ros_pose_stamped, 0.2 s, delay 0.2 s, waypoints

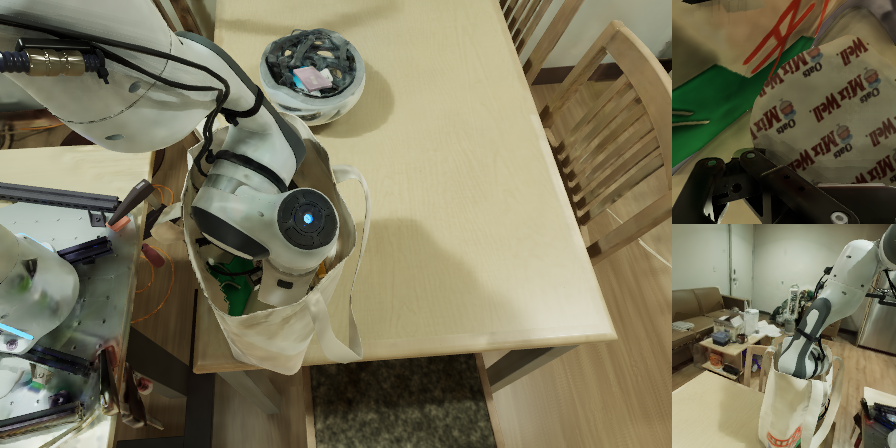R 400 50 56, -17 25 -95, 86 51 -2, 82. Camera 479 -295 852, 2 47 -88, 100 -6 -1
pose: {position: {x: 0.4001, y: 0.0500, z: 0.0561}, orientation: {x: -0.491, y: -0.857, z: -0.069, w: 0.140}}
gripper: {position: 0.0822}

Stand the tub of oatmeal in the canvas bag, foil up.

pose: {position: {x: 0.4007, y: 0.0501, z: 0.0566}, orientation: {x: -0.491, y: -0.857, z: -0.069, w: 0.139}}
gripper: {position: 0.0880}
